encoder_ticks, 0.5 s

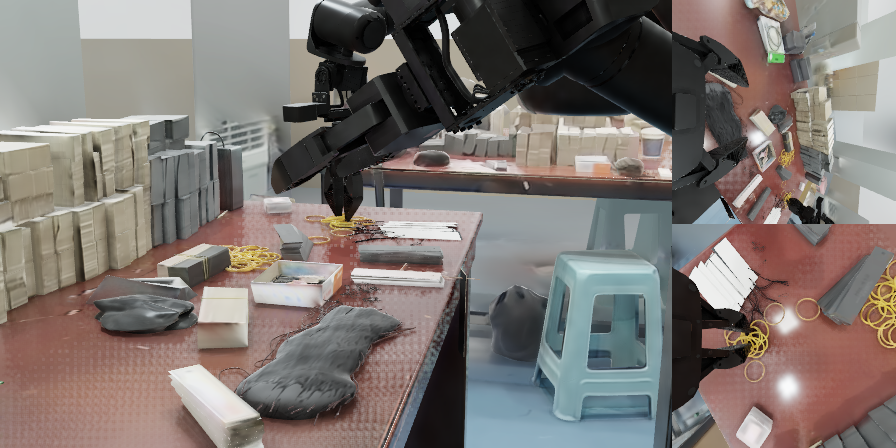R joints -74 -51 93 -101 -58 73 15, 398 -279 22, 0 0 -100, 84 -54 0, 20. L joints 32 7 59 -140 1 44 -78, 270 429 208, 75 -36 -56, -41 -91 3, 92. Camera 46 1201 354, 23 -95 -23, -97 -24 0
1207,1473,3103,903,1385,2873,2218,20,2414,2130,2724,458,2065,2550,1161,92

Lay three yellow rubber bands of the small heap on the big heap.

1208,1474,3103,905,1386,2872,2218,13,2414,2130,2724,458,2065,2550,1161,92
